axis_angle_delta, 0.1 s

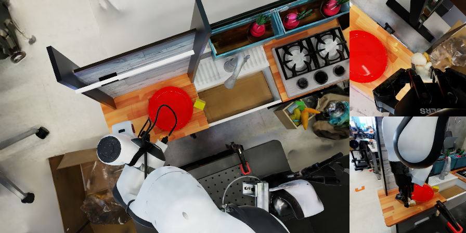R 458 213 206, -11 -11 -99, -67 74 -1, 32. Camera 494 77 1248, 4 -2 -100, -30 -95 0

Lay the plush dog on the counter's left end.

position: 0.8 1.9 1.2; rotation: -0.05 0.08 1.00 13.9; gripper: 0.0
